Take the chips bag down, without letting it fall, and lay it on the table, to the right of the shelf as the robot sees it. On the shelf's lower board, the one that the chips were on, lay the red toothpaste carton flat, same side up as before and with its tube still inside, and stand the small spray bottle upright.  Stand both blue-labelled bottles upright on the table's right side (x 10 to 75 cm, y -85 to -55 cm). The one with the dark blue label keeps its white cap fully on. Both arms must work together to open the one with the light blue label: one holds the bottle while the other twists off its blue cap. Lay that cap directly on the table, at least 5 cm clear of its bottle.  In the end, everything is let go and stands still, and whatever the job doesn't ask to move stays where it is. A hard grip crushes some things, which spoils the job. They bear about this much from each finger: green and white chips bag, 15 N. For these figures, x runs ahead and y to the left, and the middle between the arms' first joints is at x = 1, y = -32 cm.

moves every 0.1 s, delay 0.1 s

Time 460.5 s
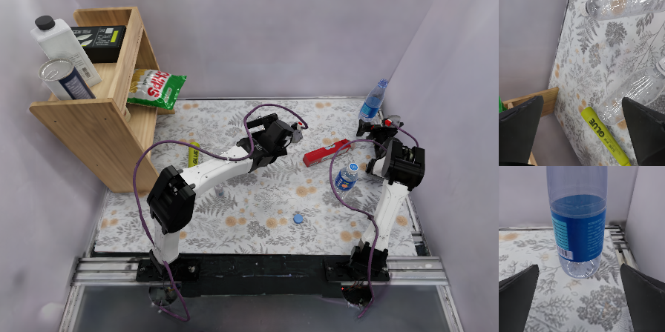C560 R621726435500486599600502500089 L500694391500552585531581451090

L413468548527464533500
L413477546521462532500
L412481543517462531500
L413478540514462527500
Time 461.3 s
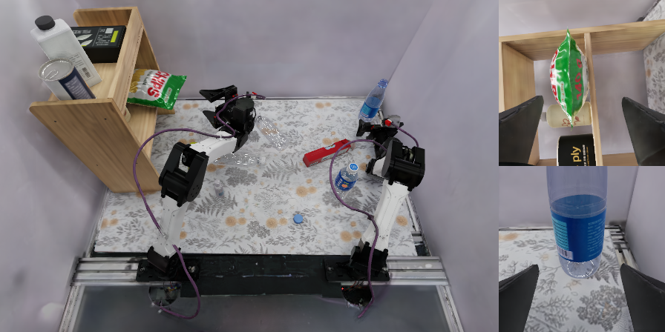C560 R621726435500486599600502500089 L452687421433503574496600492090

L453480518506478509500
L469486510503485505500
L481491506502490503500
L490493502501494502500
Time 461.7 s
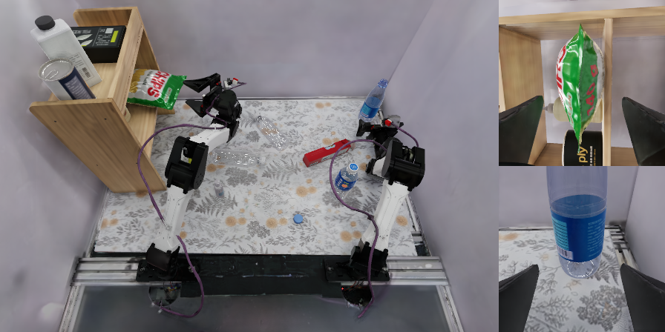C560 R621726435500486599600502500089 L439684429420492559488599498090

L494494500500495501500
L495497500499496501500
L495498500499496500500
L495499500499497500500
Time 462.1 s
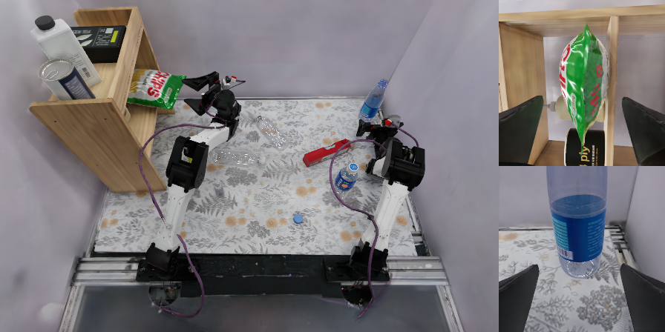C560 R621726435500486599600502500089 L438682429419490558487599499090

L495500501499497500500
L495500501498497500500
L496501501
L497501500
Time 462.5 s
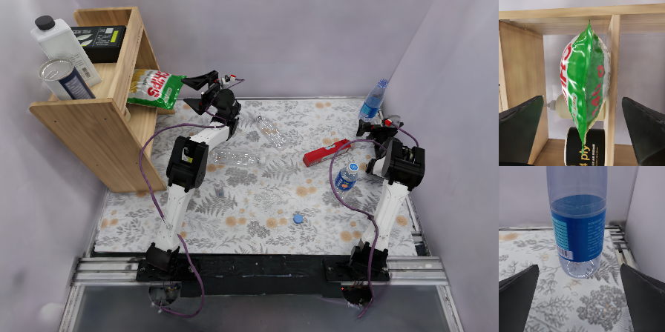C560 R621726435500486599600502500089 L437682429418490556488599499090

hold
hold
hold
hold
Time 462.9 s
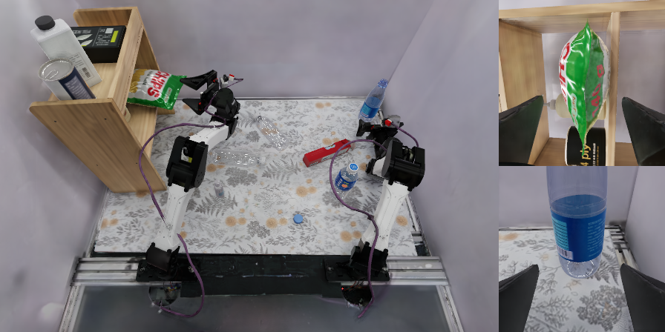C560 R621726435500486599600502500089 L436682429417491555488599498090

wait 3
L498499500
L495499500501499500500
L487498500501497500500
L480497500501496500500
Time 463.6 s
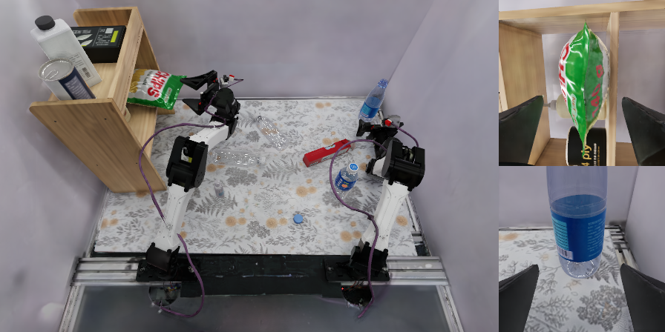C560 R621726435500486599600502500089 L436682429417491555487599497090

L473496499502494500500
L469495499502493500500
L469494498502493499500
L471495499503494499500
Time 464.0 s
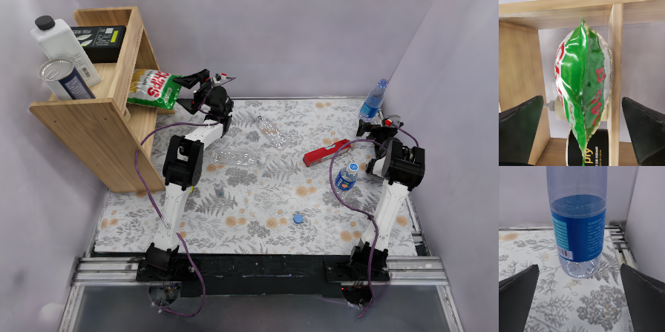C560 R621726435500486599600502500089 L429682429414491550487599495090

L473495498503494499500
L475494499503495499500
L478494499503495499500
L482495499502496499500
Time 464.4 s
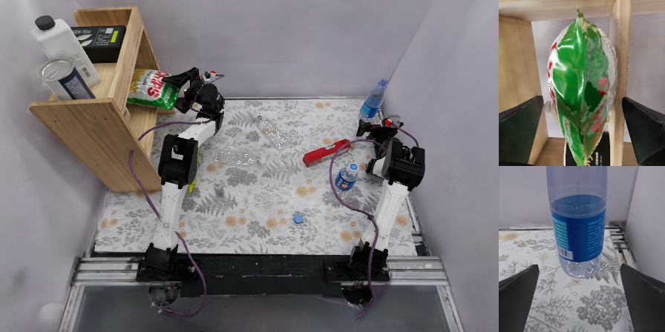C560 R621726435500486599600502500089 L420681429411491545488599495090

L487496499502497500500
L492498499
L496499500
L498499500
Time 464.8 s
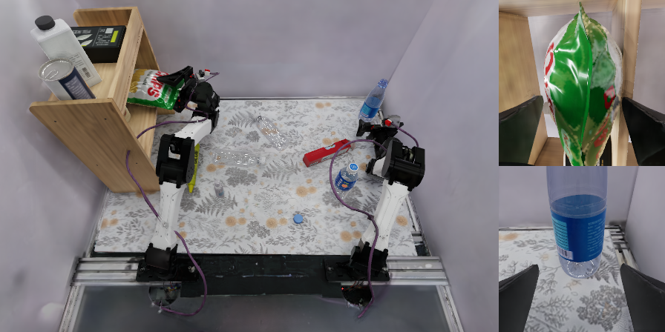C560 R621726435500486599600502500089 L416680428410491542488599495090

L498499500
L498498500
L498498500
L498498500
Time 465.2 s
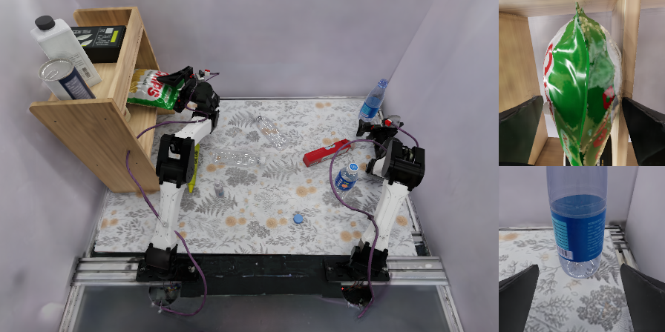C560 R621726435500486599600502500089 L416680428410491542487599495090

L498498500
hold
hold
hold
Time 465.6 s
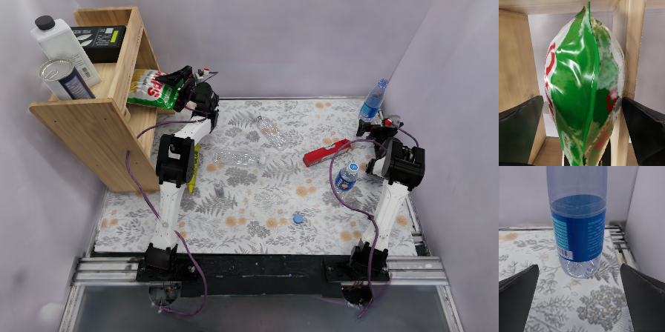C560 R621726435500486599600502500089 L416680428410490542488599497090

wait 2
L501501500499500500495
L501500500499500500495
L501501500499500500490
L501500500499500500490
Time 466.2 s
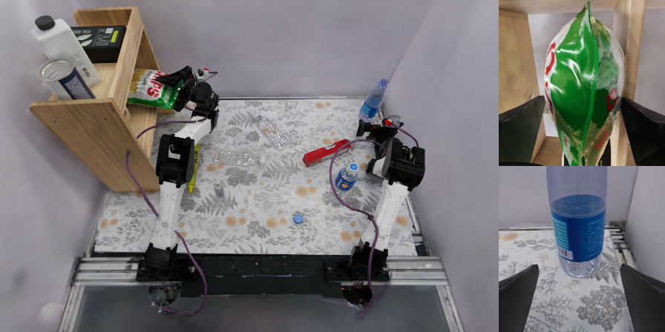C560 R621726435500486599600502500089 L416680428409490541488599497085

L501500500500500500490
L501499500500501500490
L501498500500501500490
L501497500500501500490
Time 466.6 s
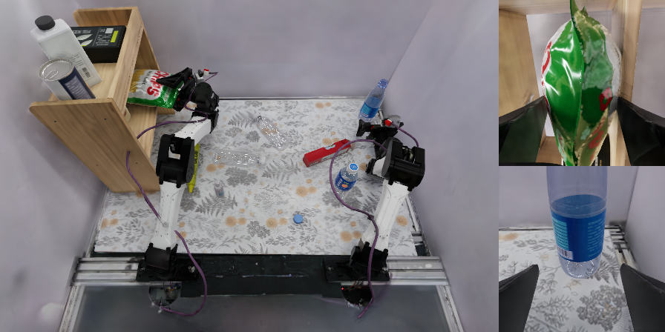C560 R621726435500486599600502500089 L416680428409491541488599496077

L501497500501501500490
L500497500501501500495
L500497500501501500495
L500497500501501500495
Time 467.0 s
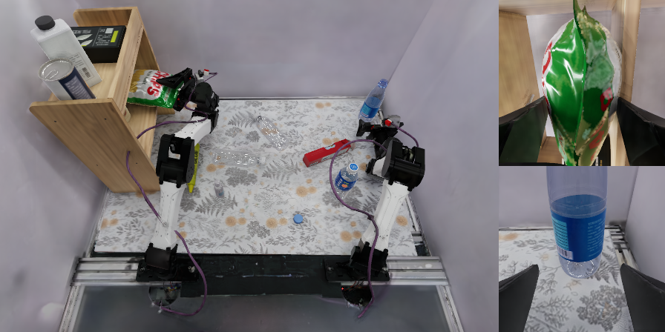C560 R621726435500486599600502500089 L416680428409491541488599495075

L500497500501501500505
L500497500
L500497500
L500498500
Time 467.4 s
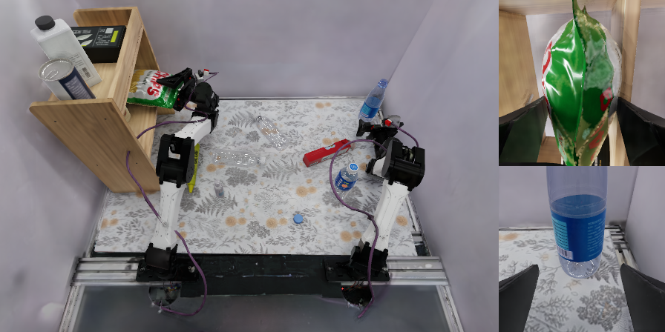C560 R621726435500486599600502500089 L416681428409491541488599496075

L500498500
L500498500
L500498500
L500497500
L500497500
L500497499
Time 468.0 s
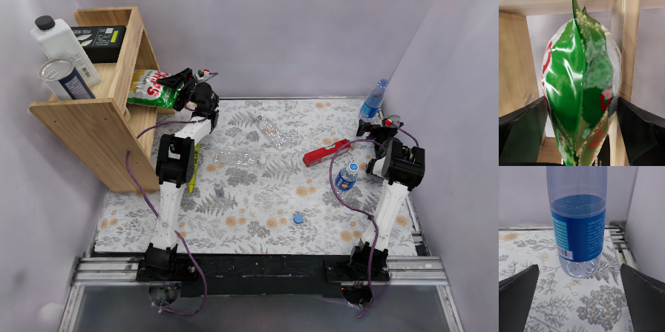C560 R621726435500486599600502500089 L416681429410491542488599496075

L500498499
L500498499
L500498499
L500498500
L500498500500498499500
L501497500498497499500
L503492501499497498500
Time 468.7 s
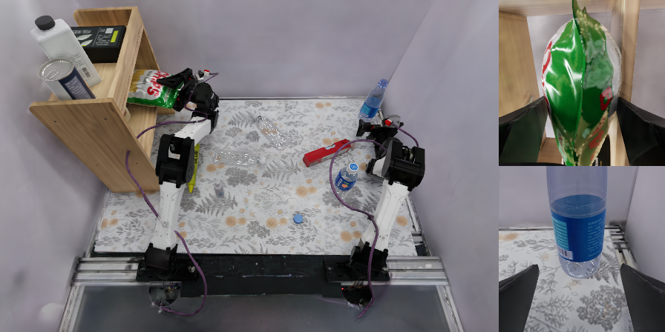C560 R621726435500486599600502500089 L416681429410491542488599495075

L506486501499496497500
L515481497502501497500
L522479493504506498500
L529483486503512499500
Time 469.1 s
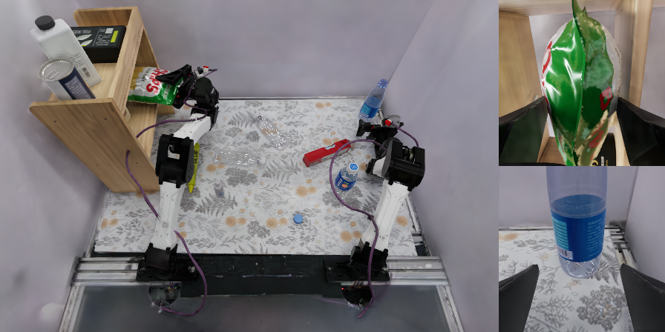C560 R621726435500486599600502500089 L416677429409492541489599495075

L536483481503516500500
L542485479503516500500
L543487481503514500500
L550495487502513499500
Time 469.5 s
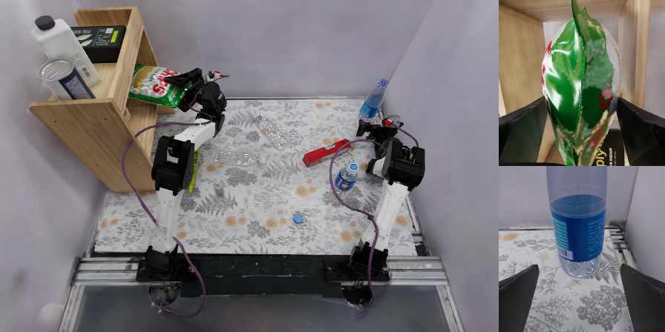C560 R621726435500486599600502500089 L427673423416492554488599495075

L556503491500512498500
L561511494497518496500
L562516495494524495500
L559522494491532494500
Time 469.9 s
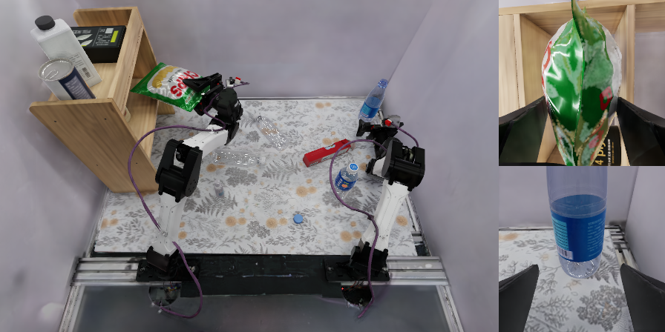C560 R621726435500486599600502500089 L444674420426494567489599496075

L555525495490537492500
L551533503488540489500
L546540512486541487500
L541546521485539485500
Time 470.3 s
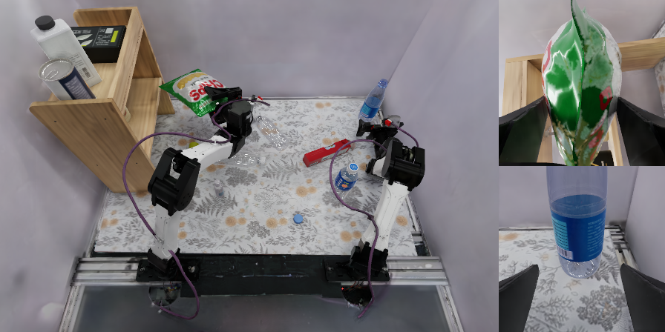C560 R621726435500486599600502500089 L461681418457507590493599489075

L537550525484538484500
L529549525483537483500
L523546524482535482500
L517540522484533483500
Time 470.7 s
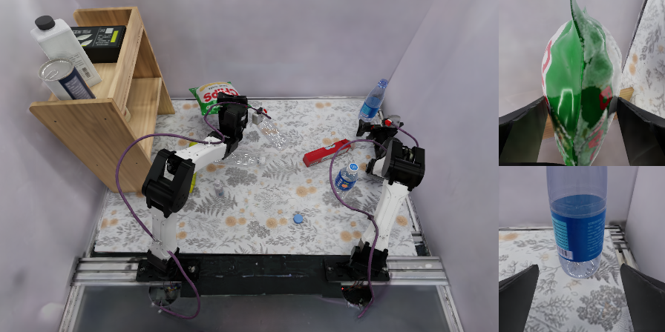C560 R621726435500486599600502500089 L471696424497529596500596471075

L515535520486530483500
L512535519491523486500
L508538520495517489500
L507543518498510493500
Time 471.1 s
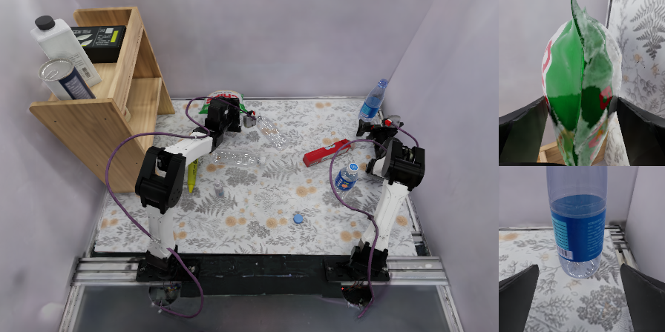C560 R621726435500486599600502500089 L472706428527542587505589455075

L504545517500505496500
L502534514503501498500
L499525512505499499500
L496517511505498500500
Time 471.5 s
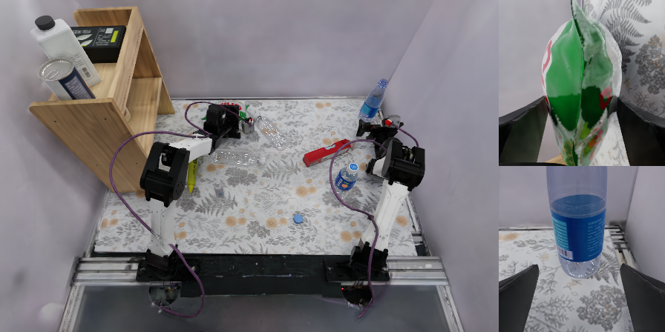C560 R621726435500486599600502500089 L474719429535547581505585448075

L495512512505497500500
L495511511505497500500
L495510511504497500500
L494510510504497501500
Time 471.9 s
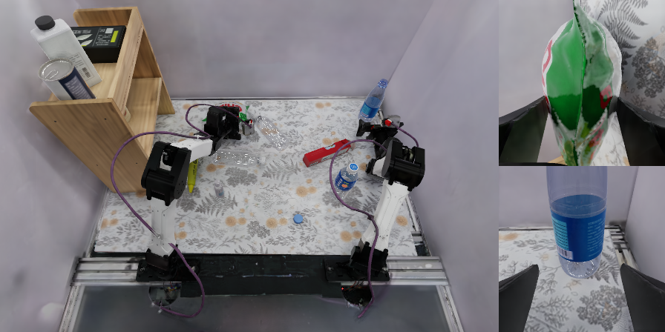C560 R621726435500486599600502500089 L474720429536546581506586449075

L494510510504497501500
L494510510504497501500
L494509509503497501500
L494506506502497501500
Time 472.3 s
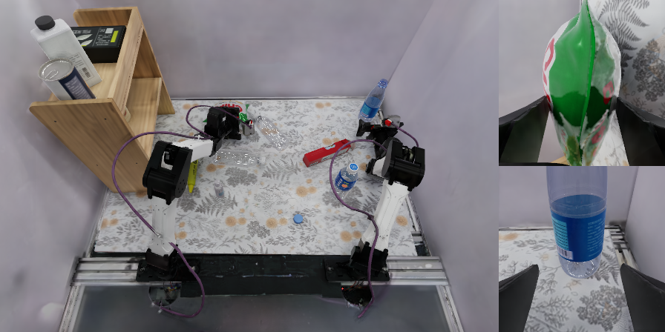C560 R621726435500486599600502500089 L474722430536545582506586450073

L495499505503498501505
L497495503
L499497501501499501505
L500500499499500501505
